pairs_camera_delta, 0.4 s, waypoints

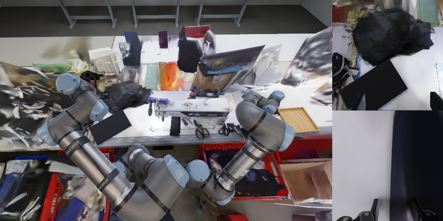R 738 87 1192, -4 62 78, 16 78 -61, 47. L -359 -70 808, -3 8 100, 100 -5 4, 87. Camera 1065, 1 -53 -85

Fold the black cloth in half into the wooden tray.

R: position x=+0 y=-2 z=-2 rotation rx=+0.1 ry=+0.2 rz=-0.1 grip=-47
